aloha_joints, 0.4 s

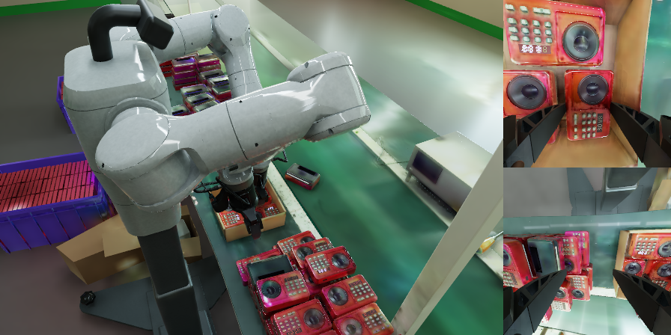R joints 18 -78 -48 -132 -1 27 53, 220 -88 147, 14 -15 -98, 4 99 -15, 78. L joints -4 -75 52 -101 10 -1 -47, 303 109 35, 0 14 -99, 1 99 14, 78. Camera -1 -632 878, 28 69 -67, 93 -37 0
[-0.062, -1.318, 0.910, -1.757, 0.177, -0.017, -0.816, 0.87, 0.317, -1.354, -0.841, -2.309, -0.019, 0.463, 0.930, 0.87]

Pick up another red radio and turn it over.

[-0.269, -1.197, 0.891, -1.880, 0.191, -0.204, -0.820, 1.00, 0.317, -1.354, -0.841, -2.309, -0.019, 0.463, 0.930, 0.86]
